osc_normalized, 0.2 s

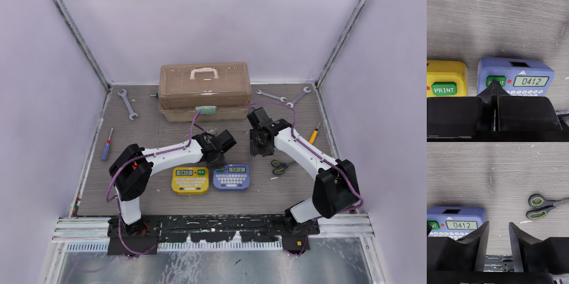R 267 -189 112, 35 -1 -94, 1 -100 1, 34. L 229 -26 69, 35 -14 -93, 14 -97 20, 0. Camera -171 -9 972, 50 1 -87, -1 -100 -1

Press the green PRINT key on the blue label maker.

[0.000, 0.000, 0.000, 0.000, 0.000, 0.000, 0.21, -0.030, 0.047, -0.089, 0.061, 0.039, -0.001, 1.00]
